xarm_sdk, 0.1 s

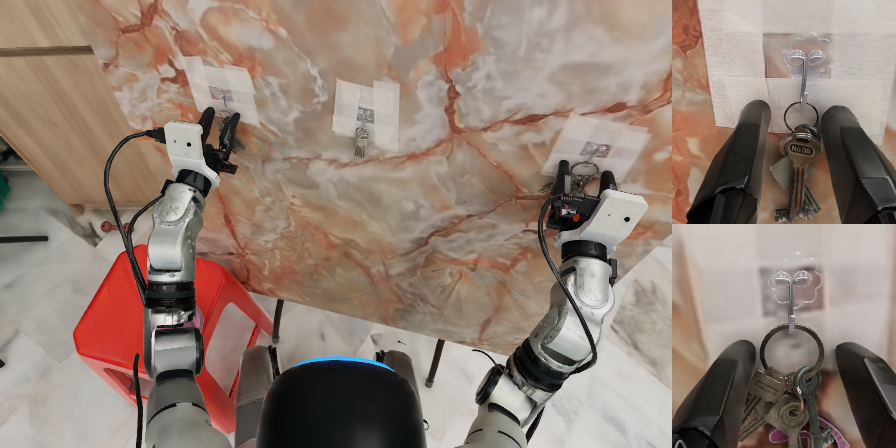R 387 -319 460, 97 -19 12, -19 -98 -1, 42. L 495 201 441, 98 -19 11, -19 -98 1, 27. Camera 1 -4 934, 53 3 -85, 5 -100 -1
right.set_servo_cartesian([387.3, -319.2, 460.3, -3.0, -82.8, 171.8])
right.set_gripper_position(493)
left.set_servo_cartesian([495.0, 201.1, 441.1, 3.6, -83.6, 165.3])
left.set_gripper_position(315)

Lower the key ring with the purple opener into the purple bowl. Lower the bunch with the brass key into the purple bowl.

right.set_servo_cartesian([387.4, -317.3, 461.4, -1.9, -82.8, 171.1])
right.set_gripper_position(0)
left.set_servo_cartesian([496.0, 198.3, 440.1, 3.1, -83.4, 165.3])
left.set_gripper_position(0)
